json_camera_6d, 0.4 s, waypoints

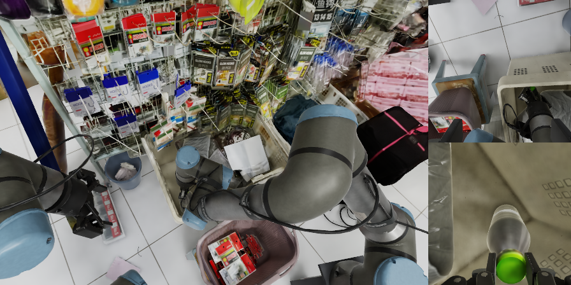R -121 204 1051, -10 53 84, -16 83 -54, 32. L -264 160 609, 23 41 88, -33 -82 47, 88. Camera 1239, 9 -53 -84
{"right": {"position": [-0.121, 0.204, 1.051], "rotation": [0.982, 0.191, 0.000, -0.161, 0.826, -0.541], "gripper": 0.032}, "left": {"position": [-0.264, 0.160, 0.609], "rotation": [-0.913, 0.404, 0.051, -0.335, -0.816, 0.470], "gripper": 0.088}}

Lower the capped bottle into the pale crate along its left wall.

{"right": {"position": [-0.120, 0.204, 1.049], "rotation": [0.982, 0.191, -0.002, -0.162, 0.825, -0.542], "gripper": 0.006}, "left": {"position": [-0.264, 0.160, 0.609], "rotation": [-0.913, 0.404, 0.051, -0.335, -0.816, 0.471], "gripper": 0.088}}
